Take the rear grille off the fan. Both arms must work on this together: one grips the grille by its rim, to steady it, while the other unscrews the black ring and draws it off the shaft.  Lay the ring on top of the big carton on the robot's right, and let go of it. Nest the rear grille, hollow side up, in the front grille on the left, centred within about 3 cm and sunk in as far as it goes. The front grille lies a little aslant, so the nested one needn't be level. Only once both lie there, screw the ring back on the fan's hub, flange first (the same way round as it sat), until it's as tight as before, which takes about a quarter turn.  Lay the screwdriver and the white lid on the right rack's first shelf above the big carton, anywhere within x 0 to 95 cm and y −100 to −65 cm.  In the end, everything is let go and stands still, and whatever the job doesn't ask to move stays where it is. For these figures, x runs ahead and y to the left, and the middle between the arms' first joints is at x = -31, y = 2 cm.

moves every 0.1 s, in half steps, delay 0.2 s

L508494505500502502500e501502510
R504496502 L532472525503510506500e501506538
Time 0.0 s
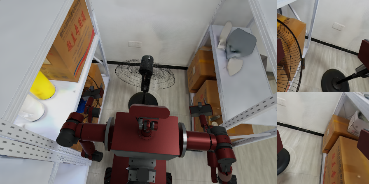C563 R630791385509535593596472501092e640791244 L417795417504539592596473507092e418803283

R504496502 L564450545505520514500e507510574
R502498502 L593424558510530521500e511510603
L616400562512538527500e514504631
L632376559517544535500e518492655
L641358548522548542500e521476669
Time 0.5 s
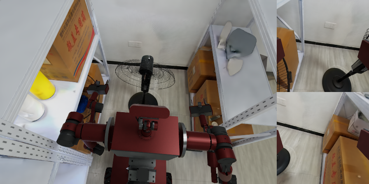C563 R630791385509535593596472501092e640791244 L437782428518538591598489485092e421803303

L639350528526550550500e521458675
L631346510531550557500e523440675
L616352494534546561500e525424664
L597364479536540563500e523414651
L578378471536536563500e520408633
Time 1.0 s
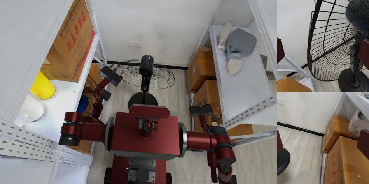C563 R630791385509535593596472501092e640791244 L473745433542534584573543447092e427793344

L557400469533530557500e516410609
L540418472530522548500e511420583
L524442478523514536500e509436559
L511464487514508521500e505462534
L504482498507502507500e501482514
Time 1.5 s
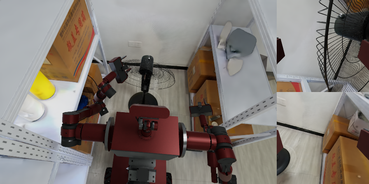C563 R630791385509535593596472501092e640791244 L488722425546534582527583451092e431774370

L500494502
hold
L500496500
L500496500
L500496502
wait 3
Re500500500
R494502503500498498500e498502502
R487504507500494496500e494504505
R479506510502492496500e490506505
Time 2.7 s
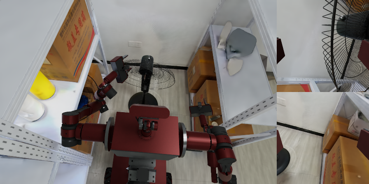C563 R630791385509535593596472501092e639791244 L488720424546533583524585453092e432770374

R471508513501492494500e487508507
R465510515501490492500e483510510
R459510518503486490500e481510512
R454510520503484490500e479512512
R450508521503484490500e475512516
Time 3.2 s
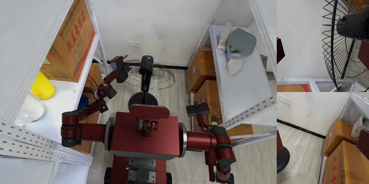C563 R621793389502533594593464510092e635793246 L488720424546533583524585453092e432770374

R444508523505484488500e473514516
R438508524507482485500e471514517
R434504526509482485500e470514519
R430502526511482485500e468514521
R426500527513482483500e468514521
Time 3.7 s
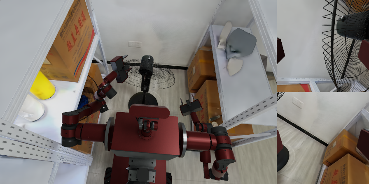C563 R606796395491529595584451523092e628797251 L488720424546533583524585453092e432770374

R424498527512482481500e466512523
R422496525514484481500e464512525
R420492525517484482500e464512525
R416490525516484480500e462510527
R418488523516486480500e462510529
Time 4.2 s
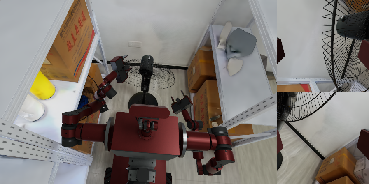C563 R585795402479519596568433528092e619800257 L488720424546533583524585453092e432770374

R420486521518488480500e462508527
R420484521518488480500e462508527
R419480519518490478500e462506529
R421480517518492478500e462504529
R423480517518492478500e464504527
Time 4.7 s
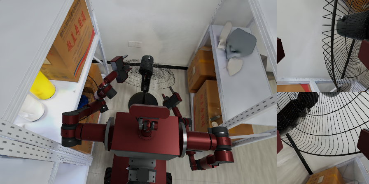C563 R562791408470508595549416523092e609802264 L488720424546533583524585453092e432770374

R425478515518492480500e464502527
R427478512518494480500e464502527
R431478512518496480500e468500525
R435478510516498480500e468500525
R436480508515498483500e470498523
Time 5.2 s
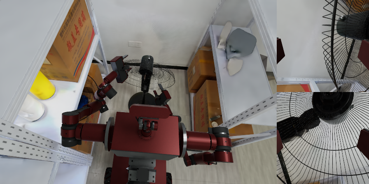C563 R542786412464498593528404508092e600803271 L488720424546533583524585453092e432770374

R440480505516498480500e472498523
R446482505515500483500e474498520
R452482504513500485500e476496518
R456484504513500485500e479498518
R460486502511500487500e479496514
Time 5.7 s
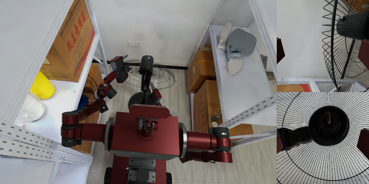C563 R527781413462491592511401495092e593802277 L488720424546533583524585453092e432770374

R466488501509500487500e481496512
R472490500507500489500e483496510
R478492500505500492500e487498507
R484494501503500494500e491498507
R492496501e496500504
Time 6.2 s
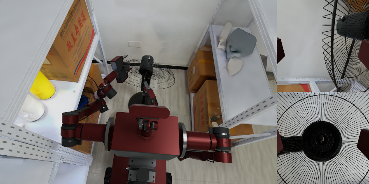C563 R519778413461488591500401487092e589802280 L488720424546533583524585453092e432770374

Re500500504
hold
hold
hold
hold
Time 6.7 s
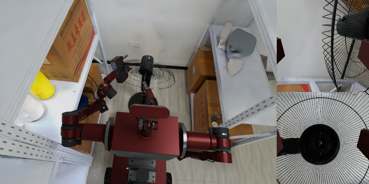C563 R518777414461488591499401486092e588802281 L488720424546533583524585453092e432769374

R501498512500500500474 L508500501496502502470
R502498524500500500474 L518500502493502507470
R504498528500500500493 L522500504493500507492
R504498528 L522500504495500507500e538484503
R504498528 L522498504495502507500e540484500
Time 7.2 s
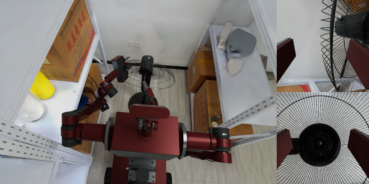C563 R518777417461488591499401486067e588802284 L491720425545537581521584450063e435766376

R504496526 L524498502493502507500
R504496526 L522500504493502507500
R504498522 L518500504494502505500
R504496524 L518498502495500507500
R502496526 L520500502493500507500
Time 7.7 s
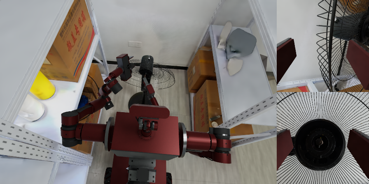C563 R519776424461488591499401486067e588801291 L497720426544545578515582444063e443761377

R504496526 L522498504493502507500e530482501
R504496528 L522498504495502507500
R504494528 L522500502495502507500
R502496526 L520500502493502507500
R502496522 L518500502494500505500
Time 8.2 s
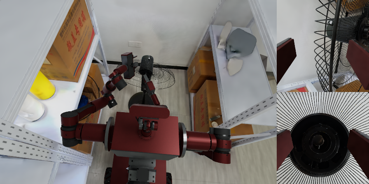C563 R520775431461488591499401486067e588801297 L503720427541553574509579439063e450756379

R504496520 L516500503494500505500
R503498514 L510500503
R501498506 L507502505500500500481
L507508509500500500481
L507508511500500500494
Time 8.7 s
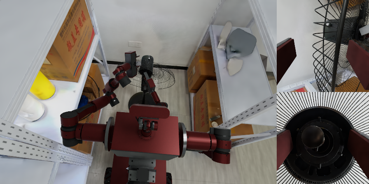C563 R520775436461487591499401486067e589800302 L506720428540557572506577436049e453753379

L505508510
L505508508
L505506508
L503504506
L503506506
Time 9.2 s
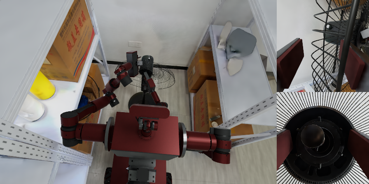C563 R520775436461487591499401486067e589800302 L508722430540556572506577436044e452753379

L503506506
L503504506
L502502504
L502504504
L502504504
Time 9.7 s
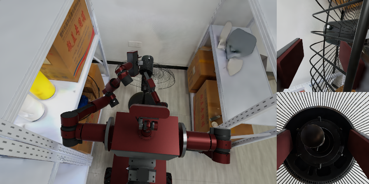C563 R520775436461487591499401486067e589800302 L509723431540556572506577436044e452754379

L502504504
L503504506
L503504506
L502502504
L502502504
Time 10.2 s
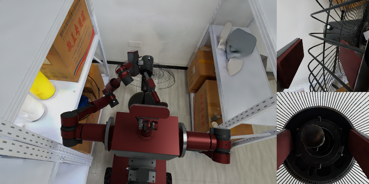C563 R520775436461487591499401486067e589800302 L510724433540556572506577436044e452755379

L502504504
L500504504
L500502502500500502460
L500500500500500502460
L500500500500500500477
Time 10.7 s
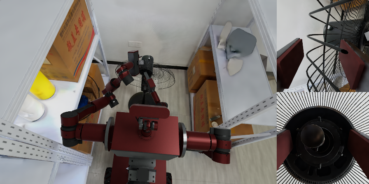C563 R520775436461487591499401486067e590800303 L510725434540557572506577436023e451755378

L500500500500500500477
L500500500500500500477
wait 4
R500500500503498514500
R502500500505496530500
R502500502505496532500
R502498502507496530500
R500498500505496532500
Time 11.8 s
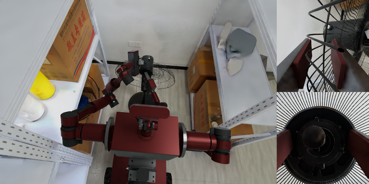C563 R520775436462479590517403484067e597801308 L510725434540557572506577436023e451755378

R500498500505496532500
R500500500505494532500
R500498500507494532500
R502498500507496532500
R500498500505496532500
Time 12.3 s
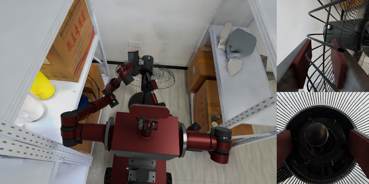C563 R521775436467464587547414482067e603799318 L510725434540557572506577436023e451755378

R498498500505496532500
R498496500505496532500
R498498500505496532500
R498498498505494534500
R498498498505494534500
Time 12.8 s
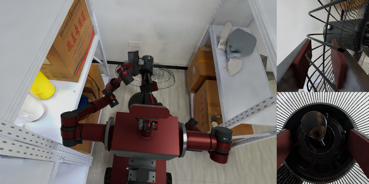C563 R521775436477451584572433481067e597796324 L510725434540557572506577436023e451755378

R498498500505496532500
R498496498502498518460
R498498498500500504460e487500493
R500500500500500500460
R500502500500500500460
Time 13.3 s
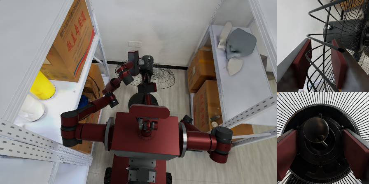C563 R521775436485445582585450482050e590793326 L510725434540557572506577436023e451755378

R500500500500500500460
R500500500499502484490
R500502500497504470490
R500502500495504466490
R500502500495506466490
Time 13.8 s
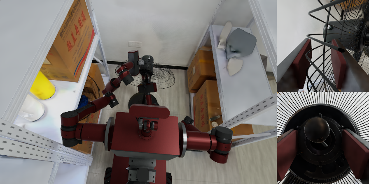C563 R521775436482447583581444481050e592795325 L510725434540557572506577436023e451755378

R502502500495506466490
R502502500495504466490
R502502500495504466490
R502502500495504466490
R500502500495504466490
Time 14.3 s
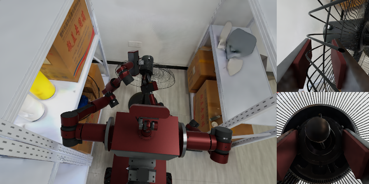C563 R521775436469460586553418481050e601799319 L510725434540557572506577436023e451755378

R500504500495506466490
R500502500495506466490
R500502498495504466490
R500502498495504468490
R502502502495506466490
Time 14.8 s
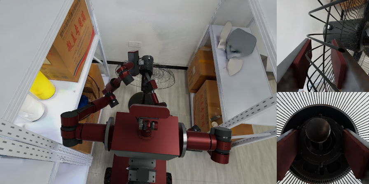C563 R521775436463475589523404483050e599800311 L510725434540557572506577436023e451755378

R500504500493506466490
R500502498493504468490
R502502500495506468490
R500502500495506466490
R500502500495504466490
